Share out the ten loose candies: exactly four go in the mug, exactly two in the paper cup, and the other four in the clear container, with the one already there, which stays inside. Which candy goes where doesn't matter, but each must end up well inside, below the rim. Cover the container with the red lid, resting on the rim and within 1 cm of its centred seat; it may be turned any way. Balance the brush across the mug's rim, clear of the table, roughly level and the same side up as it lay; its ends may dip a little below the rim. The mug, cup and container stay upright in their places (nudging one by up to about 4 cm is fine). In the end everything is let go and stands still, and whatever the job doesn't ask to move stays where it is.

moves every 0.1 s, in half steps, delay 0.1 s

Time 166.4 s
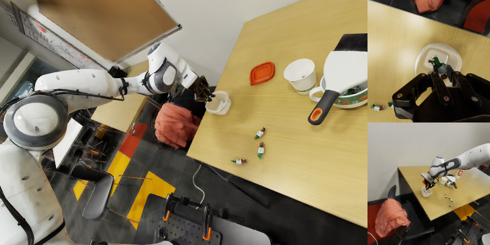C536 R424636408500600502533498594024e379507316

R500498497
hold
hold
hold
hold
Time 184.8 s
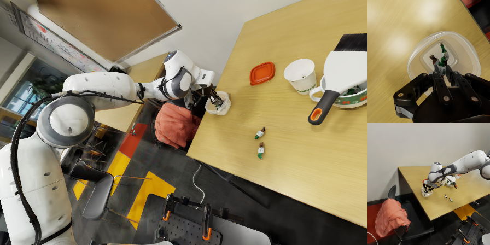C536 R429652407500600501481499598020e387517320

hold
hold
hold
hold
hold
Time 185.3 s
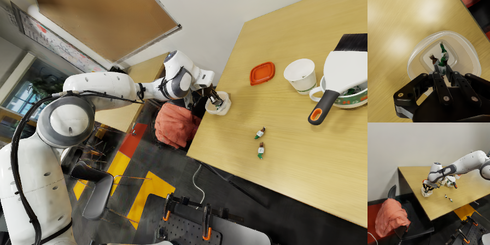C536 R429652407501600501482499598020e387518320

R499500498498500501514
R499500498498500501509
R499500498498500501509
hold
hold
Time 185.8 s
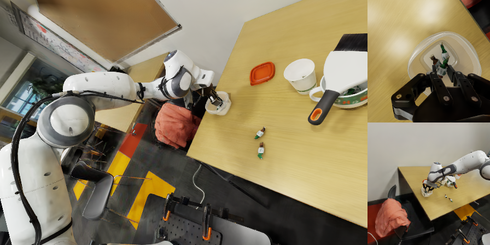C536 R429652406500600500482500598028e387518320

hold
hold
hold
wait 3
R500480500
R500462500
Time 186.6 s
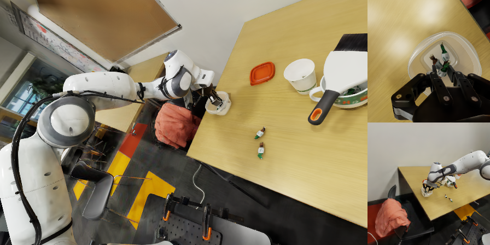C536 R429652406500600500482500598028e387517320

R502418496500498500500
R503376490500494500500
R517358457500488500500
R529358423500484500500
R539398393498482501505
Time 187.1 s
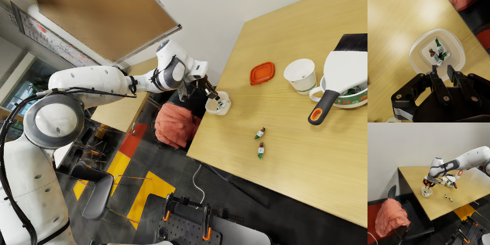C536 R430641409500600500481500598028e387512317

R540438377498482501505
R536468375498482501500
R519486403500484500500
R519496413502484499500
R523502415503484498500
